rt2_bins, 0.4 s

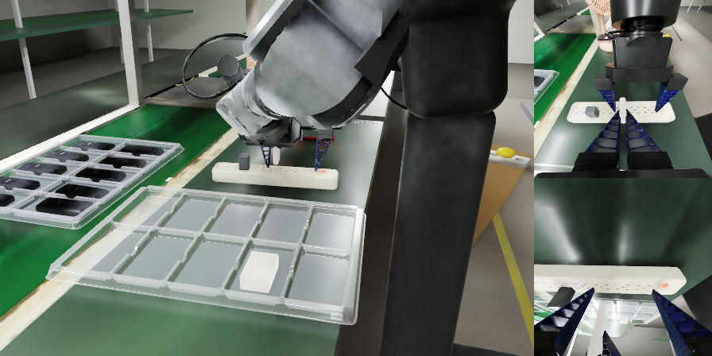R 238 -75 42, -3 38 -93, -100 -9 0, 103. L 266 -41 98, 9 -85 -52, -99 -11 0, 11. Camera 26 876 419, 25 -89 -39, -96 -27 0

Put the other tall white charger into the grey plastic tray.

0 128 128 128 128 128 128 0 128 128 129 128 128 128 255
